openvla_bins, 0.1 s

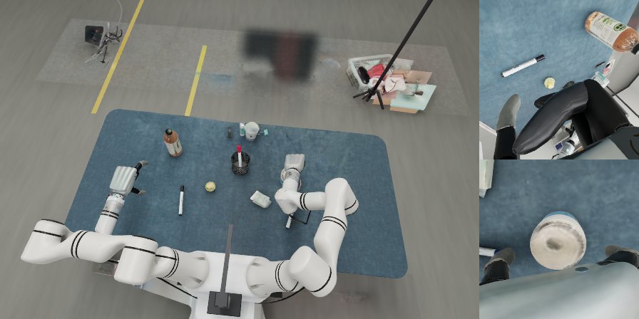R 234 58 1290, -2 47 88, 20 -87 46, 105, tips 1 67 142, -2 163 141, -16 85 90, -29 92 71, -48 91 67. L -380 73 1127, 52 2 85, 9 -100 -2, 103, tips 3 70 139, 11 162 138, 21 84 89, 45 91 98, 52 87 60. Camera 1259, 2 -47 -88

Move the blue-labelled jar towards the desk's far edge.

128 130 132 128 128 128 255 128 128 128 128 128 128 128 128 128 128 128 128 128 128 128 128 128 128 128 128 128 255 128 128 128 128 128 128 128 128 128 128 128 128 128 128 128
